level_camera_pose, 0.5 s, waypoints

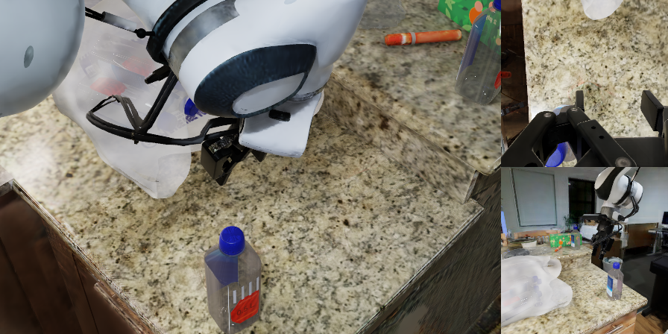R -14 640 578, -25 95 20, 75 6 66, 56. Camera 845, 0 75 67, 100 0 0
R496660394475595520575506566056

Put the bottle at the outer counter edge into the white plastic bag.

R494658371500600500583500555056
